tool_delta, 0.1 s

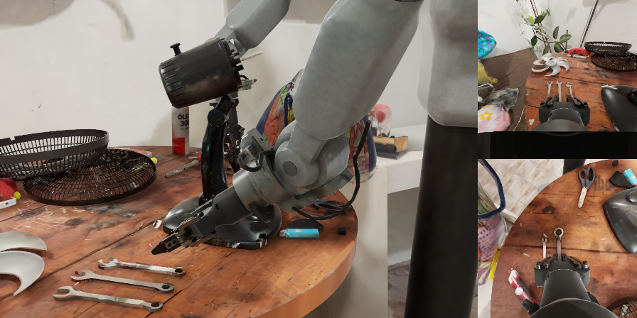R -2 393 1261, 16 98 -8, -46 0 -89, 12. L -118 341 692, -79 58 22, 27 0 96, 24. Camera 411, 0 28 96, 100 -1 0

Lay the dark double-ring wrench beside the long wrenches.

R513501451499500504488 L496521460485496511502
